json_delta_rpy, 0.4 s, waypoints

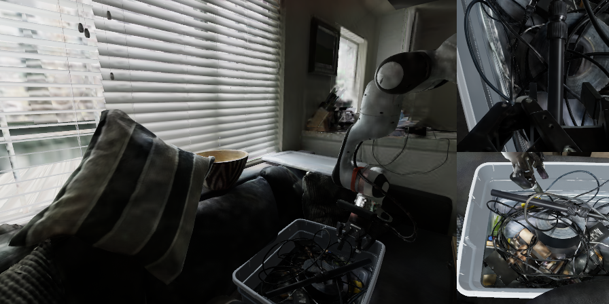R 402 -160 -155, 17 51 -84, 95 -32 0, 50. Camera 221 693 415, 66 -72 -21, -74 -67 -3

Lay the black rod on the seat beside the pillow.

{"arm": {"position": {"x": 26.1, "y": 47.5, "z": -76.6}, "rotation": {"roll": 1.9, "pitch": -0.4, "yaw": -2.0}}}
